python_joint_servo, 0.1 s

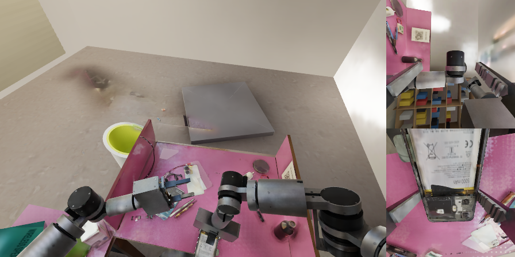R joints 142 -104 -13 51 -118 60 -85, 272 -56 48, 1 12 -99, 34 93 12, 76. L joints -82 -94 122 -95 -90 47 -1, 339 22 297, 20 -97 11, 7 13 99, 78. Torso joints 31. Base. Camera 80 1 847, 68 1 -73, 0 -100 -1
right.servo_j([2.485, -1.823, -0.222, 0.890, -2.055, 1.046, -1.481])
right.gripper.move(0.076)
left.servo_j([-1.440, -1.644, 2.130, -1.663, -1.577, 0.827, -0.010])
left.gripper.move(0.078)
torso.move(0.031)
base.move(0.000, 0.000, 0.000)

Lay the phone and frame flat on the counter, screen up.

right.servo_j([2.507, -1.676, -0.165, 1.115, -2.106, 0.977, -1.435])
right.gripper.move(0.035)
